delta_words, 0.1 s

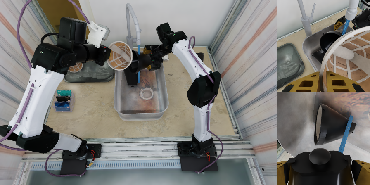R 44 631 564, -56 81 20, 24 38 -89, 76. L -133 440 444, 41 61 67, 86 -2 -51, 2. Camera 849, -1 87 49, 100 1 0

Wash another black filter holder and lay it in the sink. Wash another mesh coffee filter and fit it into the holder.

R right 0 close 41 L down 134 near 5 tipnear 7 cw 1 tipleft 3 close 2
